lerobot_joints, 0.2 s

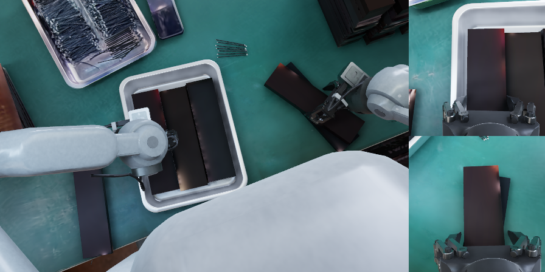R joints -156 15 82 121 59 -36 -5, 259 -380 35, 25 15 -96, 53 -85 0, 87. L joints 154 67 -80 -115 -147 -7 -58, 317 46 33, 22 -2 -98, -14 -99 -1, 73. Camera 119 -13 1048, 16 -6 -99, -36 -93 0
{"right_j1.pos": -156.3, "right_j2.pos": 14.7, "right_j3.pos": 81.6, "right_j4.pos": 121.4, "right_j5.pos": 59.2, "right_j6.pos": -36.1, "right_j7.pos": -4.7, "right_grip.pos": 97, "left_j1.pos": 153.7, "left_j2.pos": 66.8, "left_j3.pos": -79.9, "left_j4.pos": -115.0, "left_j5.pos": -146.7, "left_j6.pos": -7.0, "left_j7.pos": -58.4, "left_grip.pos": 82}

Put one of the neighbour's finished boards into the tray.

{"right_j1.pos": -156.4, "right_j2.pos": 14.8, "right_j3.pos": 81.6, "right_j4.pos": 121.6, "right_j5.pos": 59.3, "right_j6.pos": -36.2, "right_j7.pos": -4.5, "right_grip.pos": 64, "left_j1.pos": 152.8, "left_j2.pos": 66.5, "left_j3.pos": -80.5, "left_j4.pos": -116.0, "left_j5.pos": -147.5, "left_j6.pos": -6.8, "left_j7.pos": -58.8, "left_grip.pos": 97}
